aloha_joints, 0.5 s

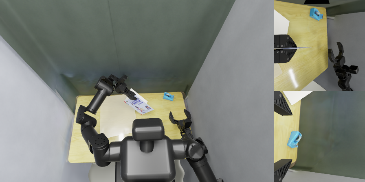R joints 59 -22 -13 -145 -24 5 -3, 354 -278 150, 96 14 -24, 14 -99 -2, 108. L joints -59 36 -46 -86 21 34 -93, 440 50 216, -34 -73 -59, -94 29 19, 2. Camera -149 36 1289, 52 0 -85, -4 -100 -2
[-1.026, 0.624, -0.806, -1.507, 0.359, 0.590, -1.622, 0.02, 1.028, -0.380, -0.234, -2.533, -0.424, 0.085, -0.044, 1.00]

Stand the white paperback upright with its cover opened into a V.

[-1.220, 0.576, -1.012, -1.778, 0.289, 0.954, -1.496, 0.00, 1.028, -0.380, -0.234, -2.533, -0.424, 0.085, -0.044, 1.00]
